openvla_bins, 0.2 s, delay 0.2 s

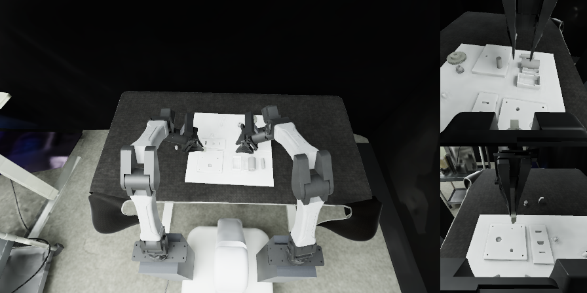R 77 5 1005, -87 23 44, 4 -85 53, 35. L -82 9 1026, 88 21 43, 7 83 -56, 9. Camera 969, -1 -52 -85

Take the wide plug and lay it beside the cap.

132 130 128 128 133 138 120 109 131 132 128 125 123 0
